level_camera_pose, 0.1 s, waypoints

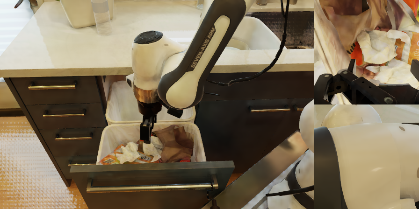R -22 605 488, 0 100 -3, -20 -3 -98, 88. Camera 479, 0 70 72, 100 0 0
R495651372500600497480497402088

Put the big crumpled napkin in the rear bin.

R497662371500600496479496402088
